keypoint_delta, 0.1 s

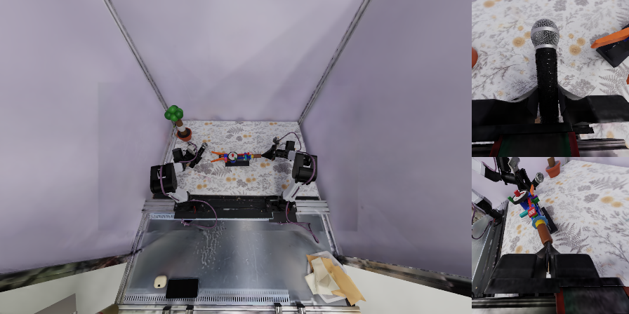R 201 875 522, -95 14 27, 30 38 87, 0. L -285 924 539, 52 44 73, 83 -5 -56, 37. Camera 972, 0 87 50, 100 0 0

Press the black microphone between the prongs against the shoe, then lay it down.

R500500500500500500500500500 L512493508458542504470540480
